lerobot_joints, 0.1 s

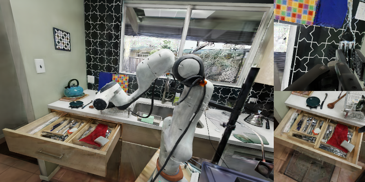R joints 30 -14 -14 -140 -110 117 119, 602 -21 261, 76 -64 -9, 62 76 -20, 17. Camera -86 472 529, 57 -77 -29, -78 -61 10
{"j1.pos": 29.9, "j2.pos": -13.8, "j3.pos": -13.7, "j4.pos": -139.6, "j5.pos": -109.9, "j6.pos": 117.0, "j7.pos": 118.8, "grip.pos": 19}

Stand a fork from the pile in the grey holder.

{"j1.pos": 29.6, "j2.pos": -13.7, "j3.pos": -13.3, "j4.pos": -141.5, "j5.pos": -112.4, "j6.pos": 115.0, "j7.pos": 121.2, "grip.pos": 0}
